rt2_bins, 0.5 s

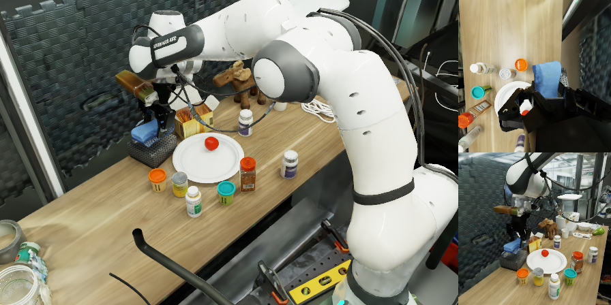R 688 160 139, -5 26 -96, 99 15 -1, 54. Camera -209 529 995, 58 -41 -71, -58 -82 0

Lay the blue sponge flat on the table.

0 128 128 128 128 128 128 213
